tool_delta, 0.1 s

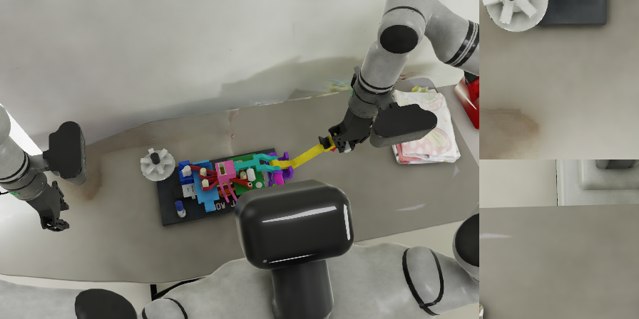R 215 713 418, 0 100 0, -98 0 -22, 14. L -340 738 278, 0 100 0, 22 0 -98, 32. Camera 870, 0 88 48, 100 0 0

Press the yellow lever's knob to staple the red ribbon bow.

R500507486500500500486 L500500500500500500499
